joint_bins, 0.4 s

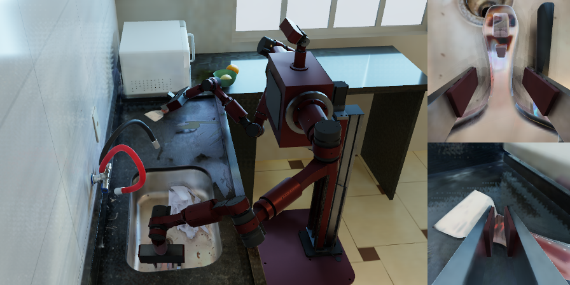R joints 116 -110 -55 -114 -17 68 -20, 537 -480 193, 75 -35 -57, -43 -90 0, 11. L joints 6 54 29 -63 -127 53 85, 563 410 20, -3 -37 -93, -100 9 -1, 58. Camera 502 1559 1351, -9 -82 -56, -99 11 0

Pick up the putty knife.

127 126 127 126 127 128 128 29 128 128 128 128 128 128 128 158
